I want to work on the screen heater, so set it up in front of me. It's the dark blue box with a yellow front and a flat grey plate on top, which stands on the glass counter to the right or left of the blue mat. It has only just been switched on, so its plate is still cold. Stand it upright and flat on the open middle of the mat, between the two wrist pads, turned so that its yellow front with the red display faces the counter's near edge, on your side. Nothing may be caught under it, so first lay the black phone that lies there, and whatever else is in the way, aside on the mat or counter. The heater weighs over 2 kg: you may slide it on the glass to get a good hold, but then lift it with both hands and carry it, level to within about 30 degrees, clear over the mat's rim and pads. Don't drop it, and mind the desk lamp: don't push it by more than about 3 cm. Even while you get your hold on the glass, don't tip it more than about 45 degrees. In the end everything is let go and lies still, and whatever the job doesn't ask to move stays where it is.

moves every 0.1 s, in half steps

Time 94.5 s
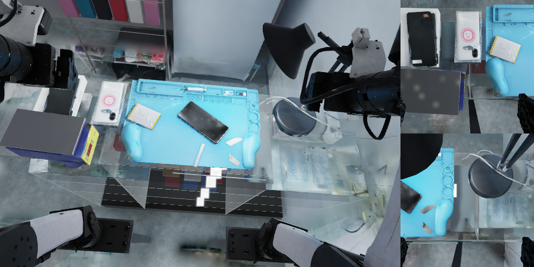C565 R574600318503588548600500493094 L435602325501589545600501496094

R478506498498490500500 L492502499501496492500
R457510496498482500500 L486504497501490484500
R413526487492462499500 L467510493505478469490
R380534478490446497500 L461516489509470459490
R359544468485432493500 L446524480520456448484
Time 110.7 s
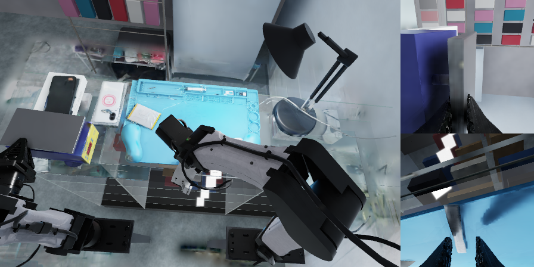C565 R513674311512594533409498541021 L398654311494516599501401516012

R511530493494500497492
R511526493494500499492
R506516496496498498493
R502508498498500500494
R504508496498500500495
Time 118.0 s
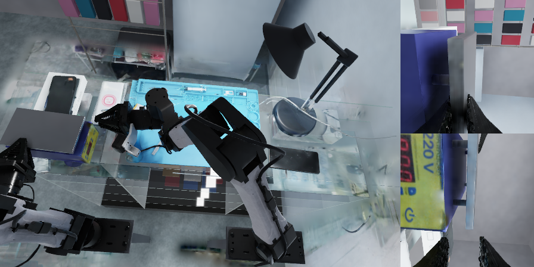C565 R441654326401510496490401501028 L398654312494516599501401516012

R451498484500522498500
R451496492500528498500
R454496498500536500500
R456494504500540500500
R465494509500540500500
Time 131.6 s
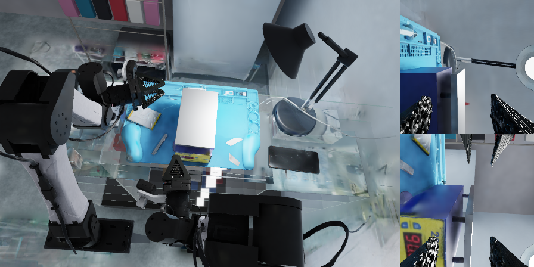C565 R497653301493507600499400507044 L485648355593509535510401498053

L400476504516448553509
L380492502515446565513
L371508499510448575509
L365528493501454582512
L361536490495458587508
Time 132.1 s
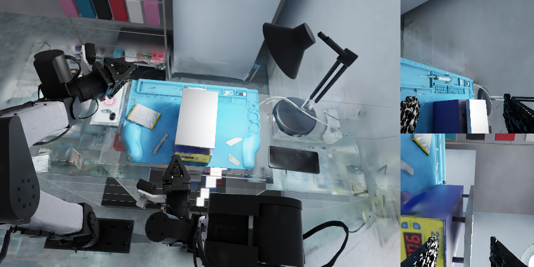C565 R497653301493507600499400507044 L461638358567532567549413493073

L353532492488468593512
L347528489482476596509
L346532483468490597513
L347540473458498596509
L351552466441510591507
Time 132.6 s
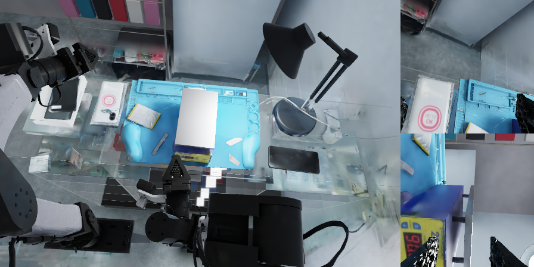C565 R497653301493507600499400507044 L430634362527562573588453508091

L352574458427518586500
L373582450422526571500
L395578441425530558500
L431564438435530542500
L455552442446526529500
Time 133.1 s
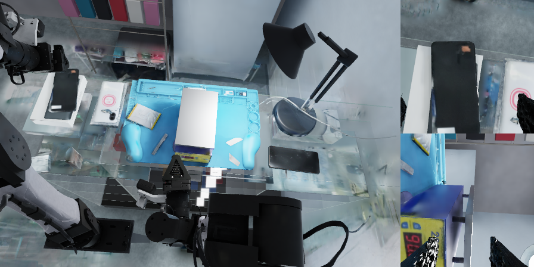C565 R497653301493507600499400507044 L407642362502588547600494508093

L478540450461518515500
L490530457471512508500
L499526464478508504500
L500522472482506501500
L500520476486504499500
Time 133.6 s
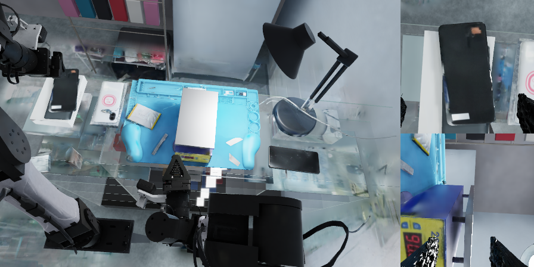C565 R497653301493507600499400507044 L405644359499592538600500503093

L502518478486504499500
L501516482488504499500
L501512488492502499500
L500506494
hold
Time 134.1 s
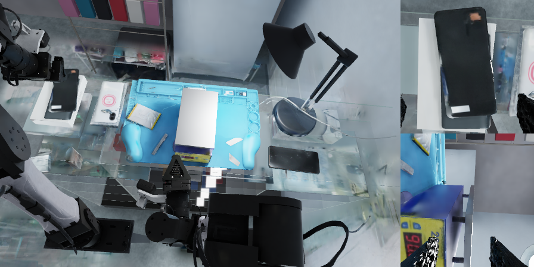C565 R497653301493507600499400507044 L405646356500594533600500501093

hold
hold
hold
L499506512
L500514524502496500500
L498532550502492500500
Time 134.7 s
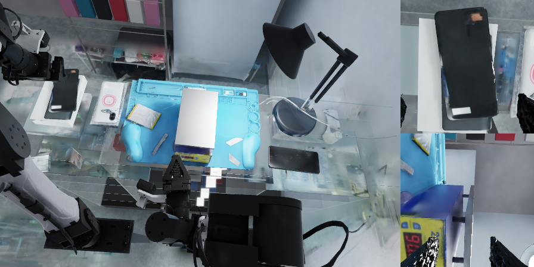C565 R497653301493507600499400507044 L405648357500595532600499501093

L498546574502488500500
L496554593504484502500
L498554602508482501500
L501554586510484503500
L498552572510484503500
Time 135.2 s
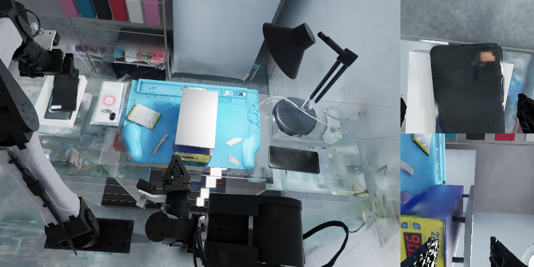C565 R497653301493507600499400507044 L404661370499596528600499507093

L498546550510488503500
L497538540512490503500
L499526532512494503500
L504526524510496501500
L507530515506496500500
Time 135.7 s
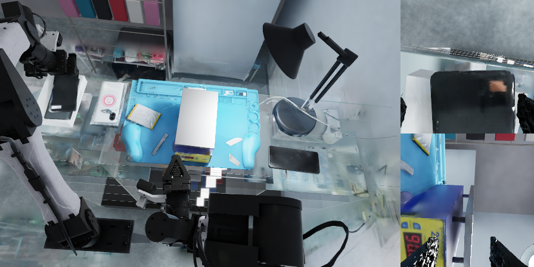C565 R497653301493507600499400507044 L402666374497595532599500510093

L509532509
L509528507
L510522505
L510524503502496500495
L510522503502496500495
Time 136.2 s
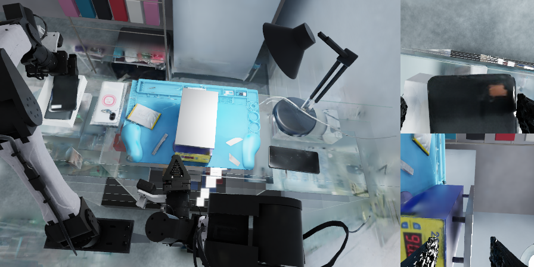C565 R497653301493507600499400507044 L402667375496594533599500510090

L510522503500496498492
L510516501500498498492
L506508505502498500492
L506508501500498500492
L504508498498500500492
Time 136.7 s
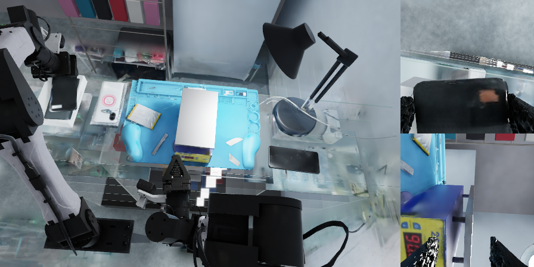C565 R497653301493507600499400507044 L403668376496594534599500512076

L504508496498500498492
L503508492496500498492
L503508492496500498495
L503508492496500498495
L503508492496500498506
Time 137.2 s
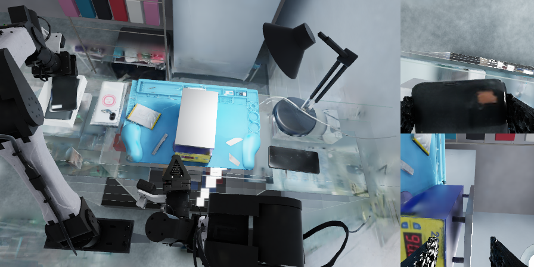C565 R497653301493507600499400507044 L403669376496594535599500512074

L503508492
L503508492
L503506492
L501506492
L503506494
L503506494
L503506494
L501506494
L501506494
L502506496
L502506496
L502504496
L502500496
L502496498
L500488496
L500478496498502500500
L499476484498506498500
L496474474498510498500
L495474464498514500500
L498476454498518500500
L496482454498516500500
L493486464498514500500
L492488477500512500500
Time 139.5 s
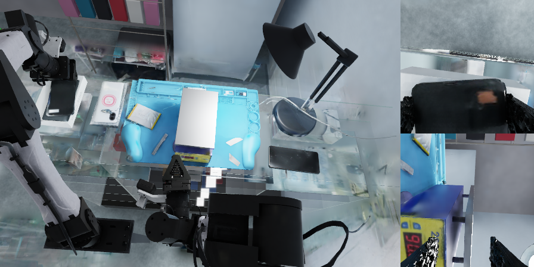C565 R497653301493507600499400507044 L404669372498594534600500507074

L492492479500510500500
L492492479498508500514
L492490481498506500500
L492492481498504502496
L488490481498502502492
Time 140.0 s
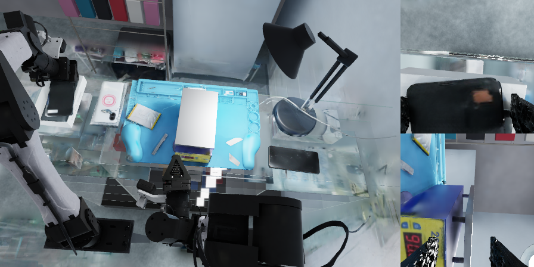C565 R497653301493507600499400507044 L404669372499594535600500504080

L490492481498502500492
L493492483
L493490483
L493490483
L493490483
L495492482
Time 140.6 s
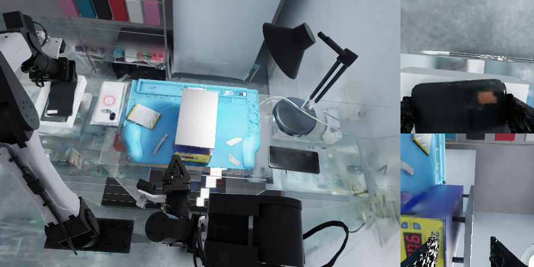C565 R497653301493507600499400507044 L403669372499594535600500504075

L495490482496502500512
L495490482496502500512
L493492483496502500508
L491492485
L491490485
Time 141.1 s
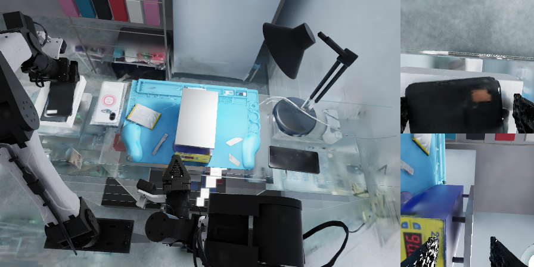C565 R497653301493507600499400507044 L404669372500594535600499502086

L491490485
L491490485
L491488487
L491472487
L491456487
L492430477
L494404472
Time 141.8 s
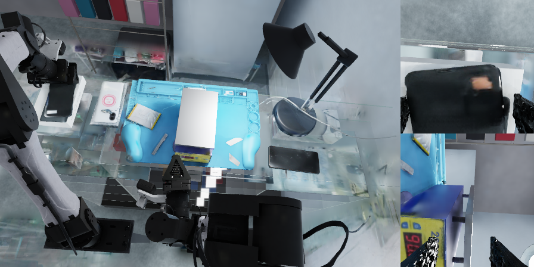C565 R497653301493507600499400507044 L404668367502596529600497502087

L495382464506498503500
L495358468517500507500
L493358483523500510500
L495382486521502510500
L496422500517504509500
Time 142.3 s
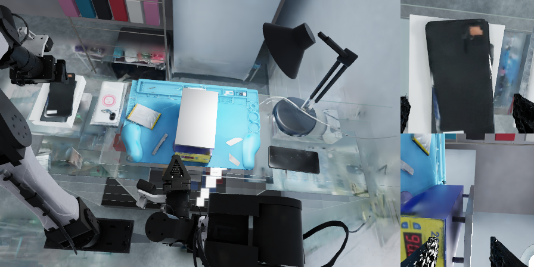C565 R497653301493507600499400507044 L404654358502596527600497505087

L497448508515504507500
L493454517517504507500
L492450523519502508500
L490448527521502510500
L490446529521502510500
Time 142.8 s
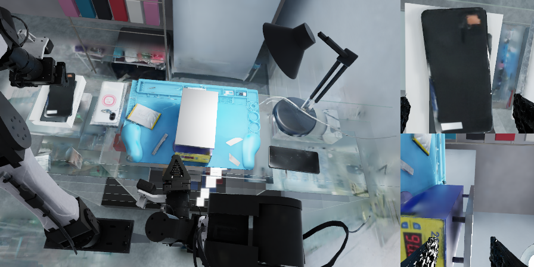C565 R497653301493507600499400507044 L405653356502597526600497504087

L492450527521502508500
L492462525517502507500
L494476523512502505500
L494488523508502503500
L496490518506502503500
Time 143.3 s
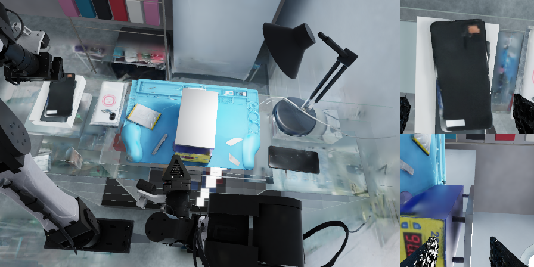C565 R497653301493507600499400507044 L404648357500595531600499504087

L495492516506500501500
L499496512
L500500506
hold
hold
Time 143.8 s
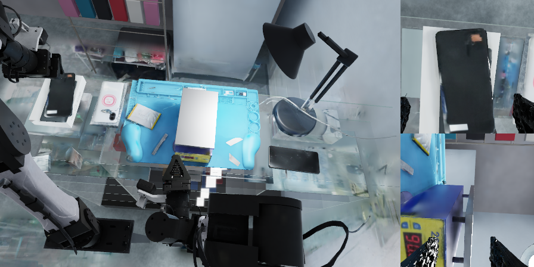C565 R497653301493507600499400507044 L403647359499594533600500503087

L502504500
L502504500
L502504500
L500504500
L502504500
L502506500
L502506498
L502506498
L502506498
L502506498
L502506498
L502506498
L502506498
L502506498
L502506498
L502506500
L502506498
L502504500
hold
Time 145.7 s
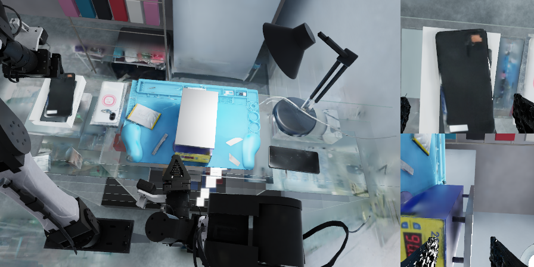C565 R497653301493507600499400507044 L403647359499594533600500503087

done
